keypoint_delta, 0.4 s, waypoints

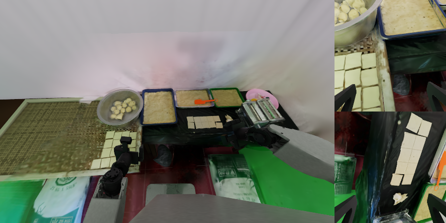R 344 574 242, -15 90 40, -28 -43 86, 89. L -168 597 179, 7 62 79, 100 0 -8, 89. Base. Head 0 56. Camera 785, 1 83 55, 100 -2 0

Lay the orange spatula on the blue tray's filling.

R500500500499498504501502496 L500500500496500500505500500 B518510500
